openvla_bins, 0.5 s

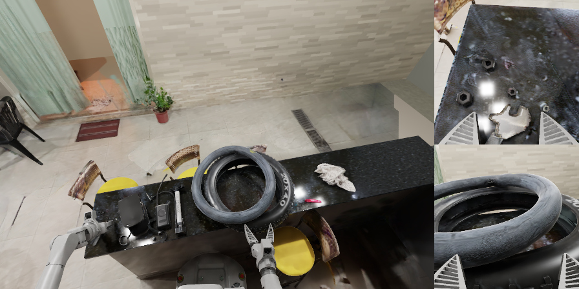R 212 426 1109, -1 -46 89, 100 -1 0, 119. L -659 468 1252, -15 19 97, 96 -22 19, 72. Camera 1269, -1 -67 -75

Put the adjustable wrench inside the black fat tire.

128 128 128 128 128 128 252 127 129 137 128 128 128 155
